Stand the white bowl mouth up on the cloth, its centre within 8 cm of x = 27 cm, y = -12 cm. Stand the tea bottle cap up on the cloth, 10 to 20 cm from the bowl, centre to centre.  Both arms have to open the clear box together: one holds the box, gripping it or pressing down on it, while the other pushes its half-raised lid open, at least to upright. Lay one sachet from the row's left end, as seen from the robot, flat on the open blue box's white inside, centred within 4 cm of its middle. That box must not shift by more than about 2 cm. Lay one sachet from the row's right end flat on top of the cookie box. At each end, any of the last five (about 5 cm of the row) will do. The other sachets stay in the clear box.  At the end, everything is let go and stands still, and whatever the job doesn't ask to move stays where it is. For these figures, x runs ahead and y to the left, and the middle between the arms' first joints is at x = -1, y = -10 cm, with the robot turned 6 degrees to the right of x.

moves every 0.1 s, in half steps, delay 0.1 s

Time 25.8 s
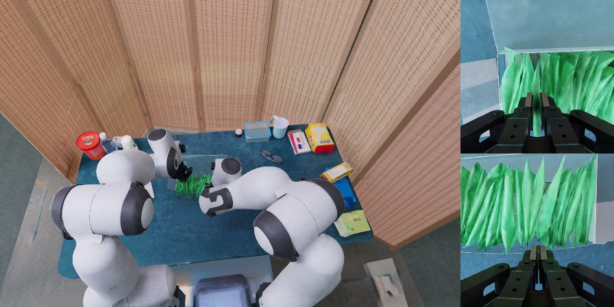C555 R490780393482596519598517506001e543644310 L452776406516599499599484502007e434644312

R505512495 L484408496
R507512495 L486410496
R507512495 L486410496
R507512495 L486412496
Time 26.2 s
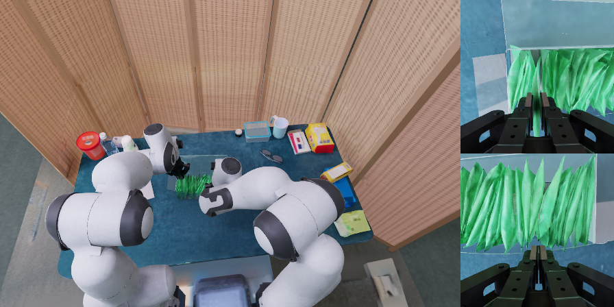C555 R490780393482596519598518506001e543644310 L450767405516599499599484503007e435642306

R507512495 L484412496
R507512495 L488428499
R507512495 L492444499504502497493
R507512495 L496458500504502497493
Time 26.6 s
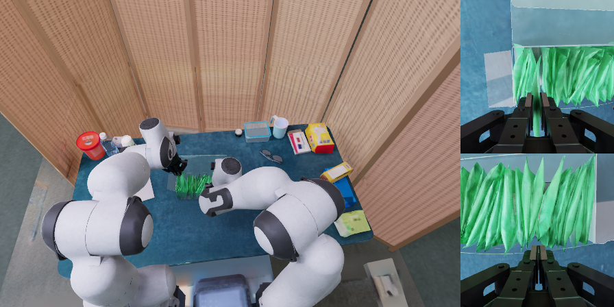C555 R490780393482596519598518506001e543644310 L449761405516599499599485503007e436641302

R507512495 L498466500502504496493
R507512495 L498468500502504496493
R507512495 L498468500502504496493
R507512495 L498470502
